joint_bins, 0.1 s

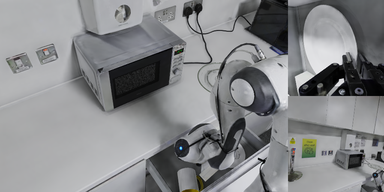R joints -13 23 11 -154 -86 136 84, 302 -113 -169, -3 -65 -76, 2 76 -65, 14. Camera -6 468 869, 58 -35 -73, -52 -86 0

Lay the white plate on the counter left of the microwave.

129 116 133 124 142 126 114 0
